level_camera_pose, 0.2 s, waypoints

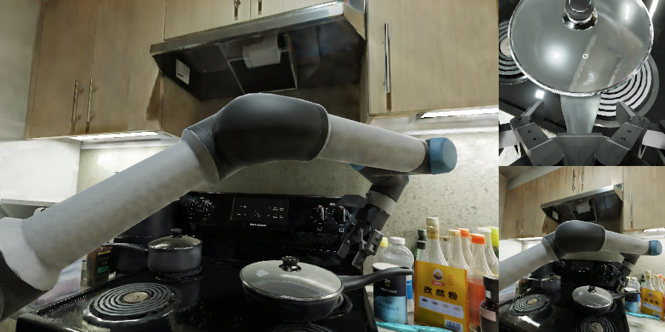R 272 179 673, -50 87 -2, -4 0 100, 84. Camera 303, 0 -10 100, 100 -3 0
R568545418450587498496500600084

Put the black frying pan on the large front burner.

R567564418450587498497500600085
